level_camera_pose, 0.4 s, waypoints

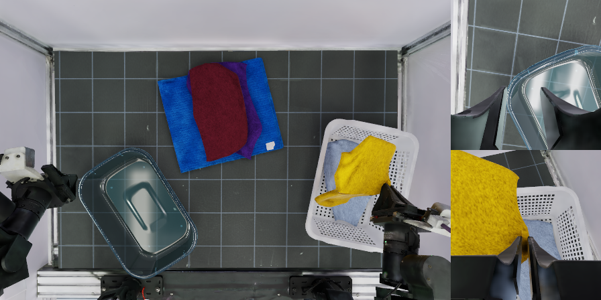R 378 571 -103, 27 38 89, 96 -2 -28, 9. L -404 615 -83, -9 80 59, 99 -1 16, 42. Camera 807, 0 100 -2, 100 0 0
R594643224527538589596498472009 L399654229491580559599499516042

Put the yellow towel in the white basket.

R596659227522540589597500476000 L399654229491580559599499516043
